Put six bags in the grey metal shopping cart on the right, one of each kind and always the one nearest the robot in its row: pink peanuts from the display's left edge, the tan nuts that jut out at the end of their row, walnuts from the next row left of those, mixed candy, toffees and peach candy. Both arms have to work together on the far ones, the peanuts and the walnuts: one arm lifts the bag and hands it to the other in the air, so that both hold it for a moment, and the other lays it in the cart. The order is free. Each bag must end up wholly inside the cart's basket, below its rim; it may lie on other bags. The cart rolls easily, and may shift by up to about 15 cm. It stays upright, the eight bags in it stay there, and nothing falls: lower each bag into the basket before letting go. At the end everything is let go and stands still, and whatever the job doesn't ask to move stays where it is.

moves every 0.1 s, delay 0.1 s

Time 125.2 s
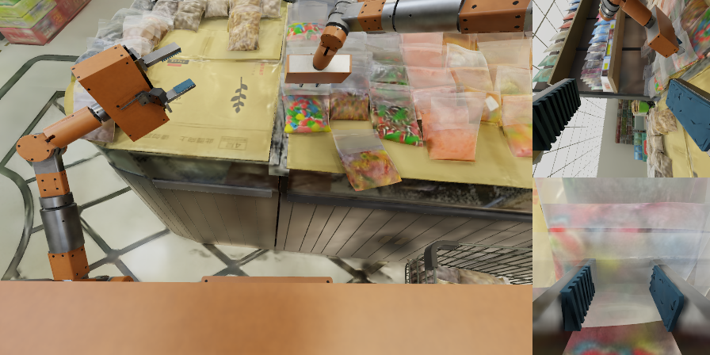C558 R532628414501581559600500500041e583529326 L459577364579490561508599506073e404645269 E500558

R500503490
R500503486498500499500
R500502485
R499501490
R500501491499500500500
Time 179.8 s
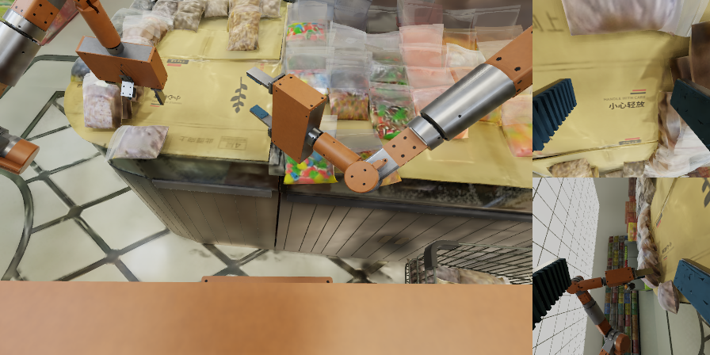C558 R492591362432499574500600501088e589532327 L418619388497597523401494512080e372583321 E500558

L501493487508493477500e471534471
L496485484509491474500e467536463
L490479481510491476500e467533460
L487476481511491481500e471527461
L487480482508493486500e478519468
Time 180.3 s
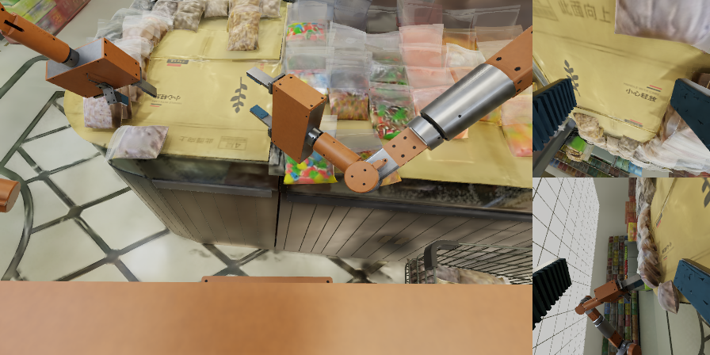C558 R492591362432499574500600501088e589532327 L418610381533585541407536501080e358598306 E500558

L490488487505496492500e486511480
L495496495502498498500e495504492
hold
hold
hold
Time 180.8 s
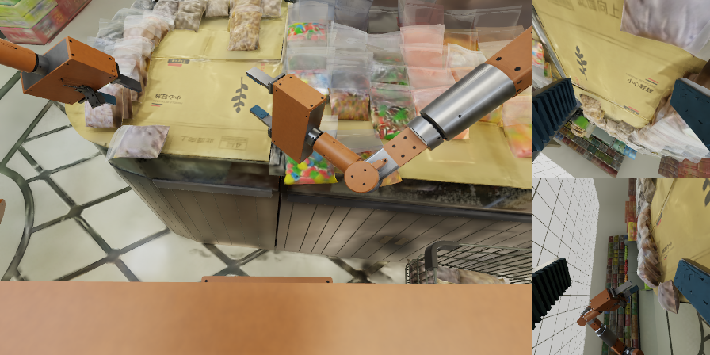C558 R492591362432499574500600501088e589532327 L414605376539578549411545499080e352603297 E500558

hold
L502501500501500499500e501504498
L508504497502501495500e503514492
L515508493504501490500e506526482
L518510489506500487500e508536473
L518512484506499485500e511544462
L514509481508497483500e514547453
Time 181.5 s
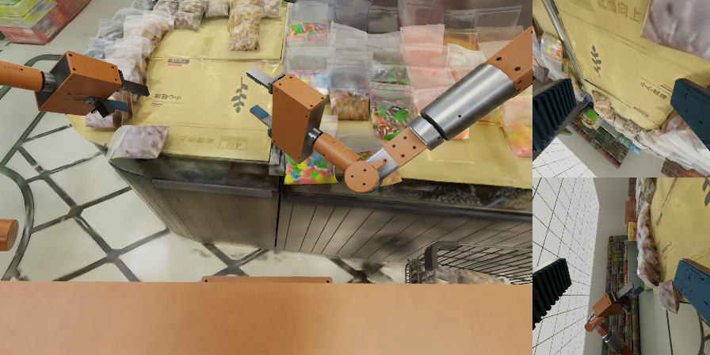C558 R492591362432499574500600501088e589532327 L420607373551567554420559503080e354614287 E500558

L506508476509494482500e515548440
L497505471509491482500e516545431
L489504468509489484500e517538425
L481499466509487486500e517530421
L475498464508487489500e517521422
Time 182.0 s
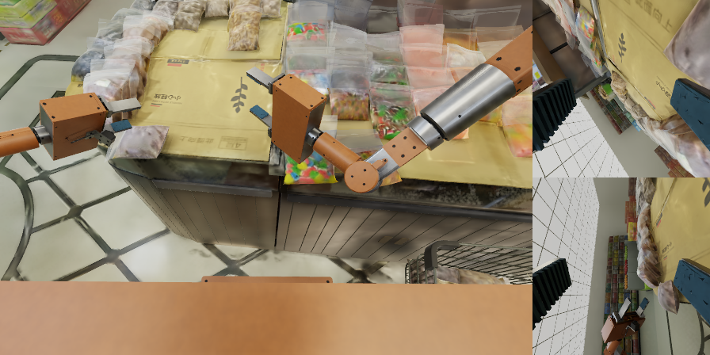C558 R492591362432499574500600501088e589532327 L420607360558536573442581507080e362636255 E500558

L473497464508487492500e516512426
L475496467506488495500e514505434
L478496470504489497500e512500445
L484497477503492499500e509498459
L492498486502496500500e506498476
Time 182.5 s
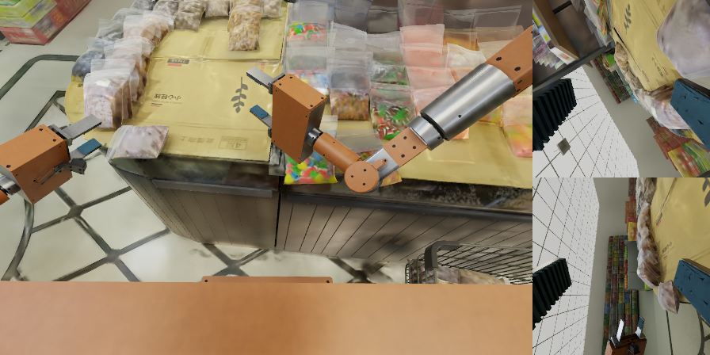C558 R492591362432499574500600501088e589532327 L407603343544519588451587506080e369641221 E500558

L497501495e502499491
L499501499
hold
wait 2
L499507503499497496500e510503495
L497526508497491487500e533509482
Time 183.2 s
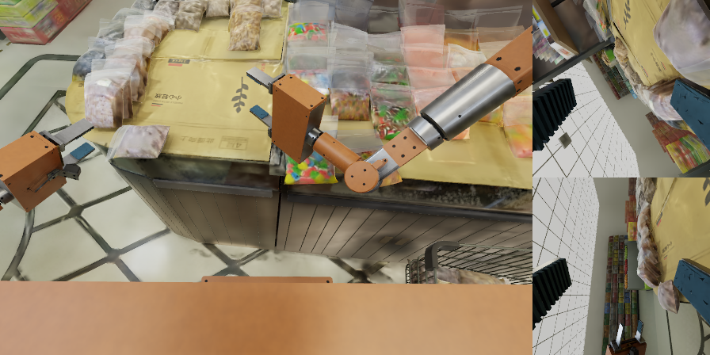C558 R492591362432499574500600501088e589532327 L405602341541517590452587506080e373641214 E500558

L497551510494484479500e560512468
L501567506492480475500e578508461
L508570498493480475500e583500461
L513560492494483480500e572494468
L510540492495488488500e548493481
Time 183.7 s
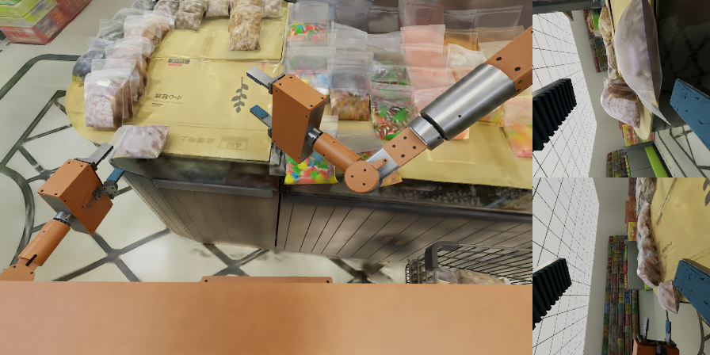C558 R492591362432499574500600501088e589532327 L405631344517515597489599486080e403644199 E500558

L506516496497496495500e519497493
L502503499
hold
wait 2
L501500506
L502500512
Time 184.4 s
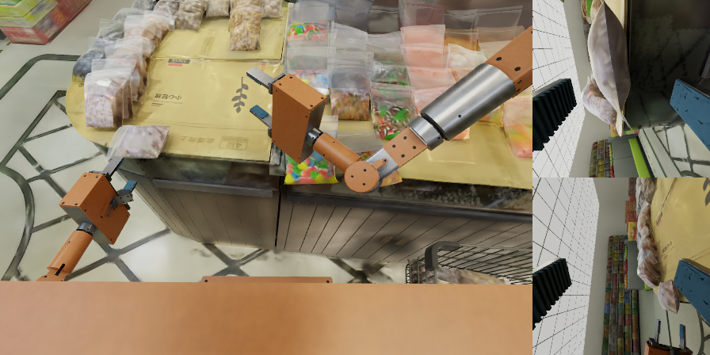C558 R492591362432499574500600501088e589532327 L407638343511518598498598482080e414642196 E500558

L503499514
L503499514
L502499514
L502499514
L503500513
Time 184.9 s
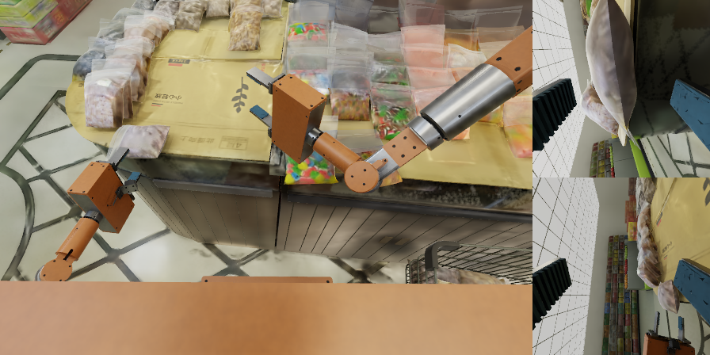C558 R492591362432499574500600501088e589532327 L409638350512518598498598482080e417645204 E500558

L503500513
L503499514
L503499514
L502500514
L502500514
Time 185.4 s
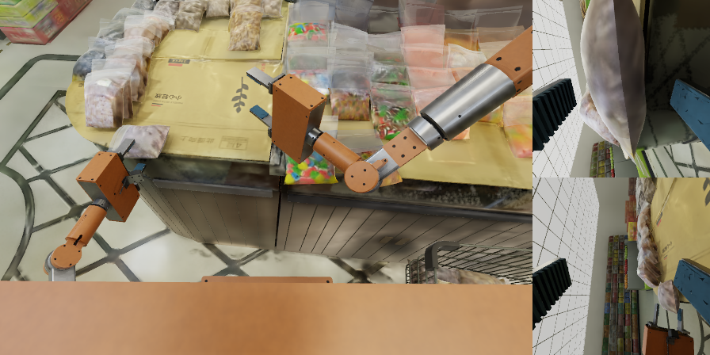C558 R492591362432499574500600501088e589532327 L411638357512518598498598482080e420647212 E500558

L502499508501500500460
L501499502501500500460
L500501500500500500460
L500501500500500500460
L500501500500500500460
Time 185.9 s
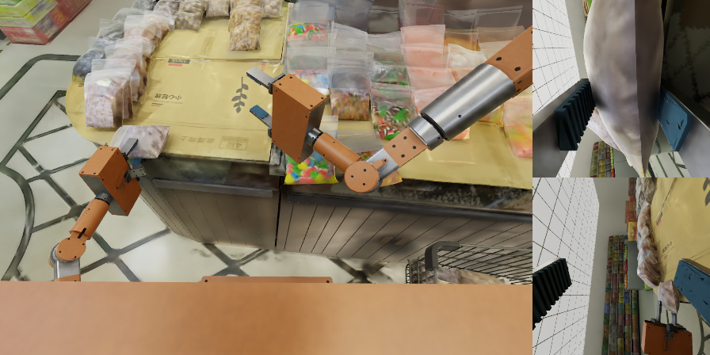C558 R492591362432499574500600501088e589532327 L411636360511516598499599484043e421648215 E500558

L500501500500500500462
L500501500500500500462
L501502500499500501463
L501489500
L500476500
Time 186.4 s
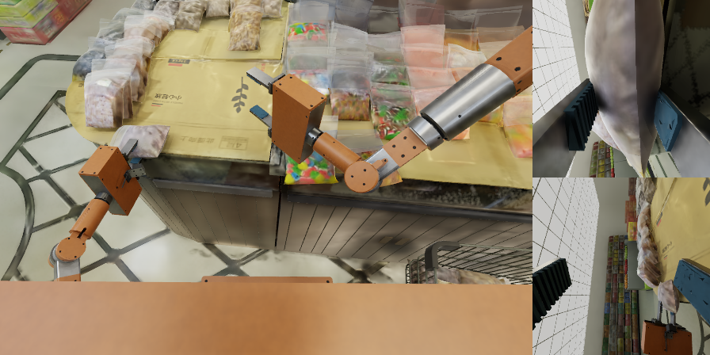C558 R492591362432499574500600501088e589532327 L411636360511517598499599484038e422648216 E500558

L500465508501500500464
L500457515501500499465
L500470511502500500465
L500489503502500500465e508499509
Le506499502
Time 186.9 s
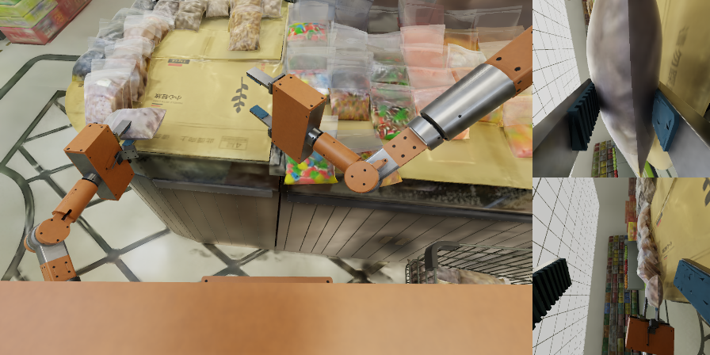C558 R492591362432499574500600501088e589532327 L412623363512517598497598483036e428649228 E500558

hold
hold
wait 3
L508497504501502499490e501500505
L528489514503509497490e495502516
L553477524506518495490e487504530
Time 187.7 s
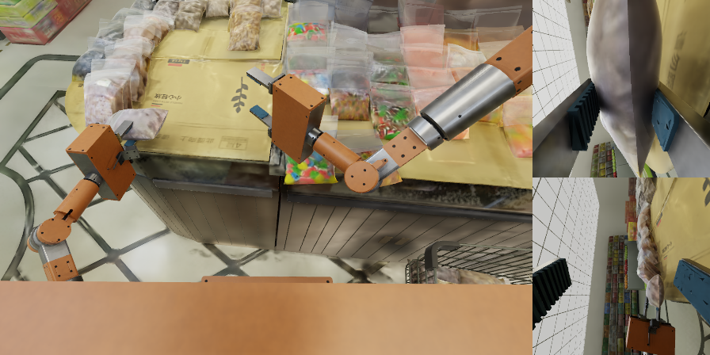C558 R492591362432499574500600501088e589532327 L415622365515516597499599484036e429648231 E500558

L570467526509525495490e481503540
L579461522510529495490e478501547
L581457515510530495490e477498551
L573458506510529496490e477495550
L560464500509526498490e479493545
